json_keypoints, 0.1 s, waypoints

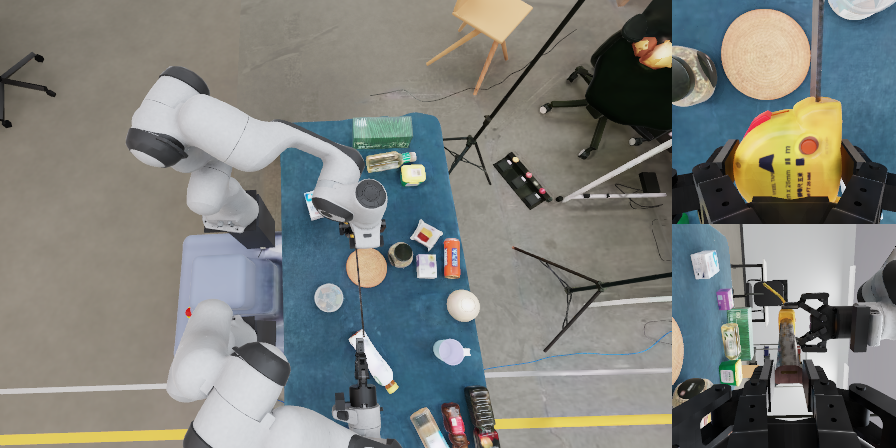R 424 -272 246, 2 100 2, 1 -2 100, 21. L 450 62 253, 0 0 -100, -100 -1 0, 67. Camera 357 -209 1258, 2 29 -96, 100 -6 0
{"right": {"points": [422.2, -392.2, 243.8, 423.8, -271.9, 225.5, 424.3, -272.7, 266.5]}, "left": {"points": [450.3, 61.9, 372.9, 406.8, 61.2, 252.8, 493.9, 62.5, 252.9]}}

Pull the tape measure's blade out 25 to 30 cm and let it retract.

{"right": {"points": [421.9, -389.7, 243.7, 423.4, -269.6, 235.5, 423.6, -269.9, 255.5]}, "left": {"points": [447.6, 60.9, 372.0, 423.7, 61.5, 252.1, 470.7, 61.8, 251.9]}}
